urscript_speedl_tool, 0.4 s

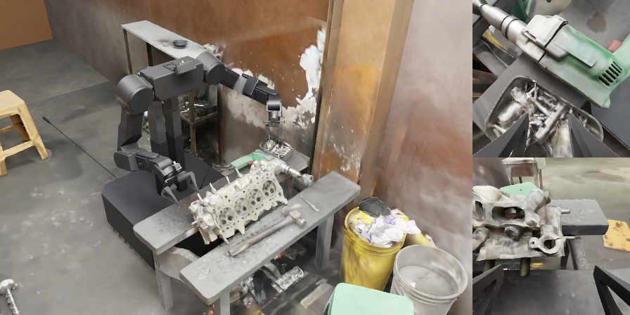R -200 1102 1338, 62 38 -69, -75 2 -66, 99. L 186 1114 1784, 0 84 -54, -99 7 11, 42. Camera 1219, 0 56 83, 100 0 0

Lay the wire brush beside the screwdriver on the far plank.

speedl(in_tool([0.000, 0.000, 0.000, 0.00, 0.00, 0.00]), a=5) # right
rq_move(2) # right
speedl(in_tool([-0.089, 0.061, -0.019, 0.37, -0.63, 0.61]), a=5) # left
rq_move(146) # left
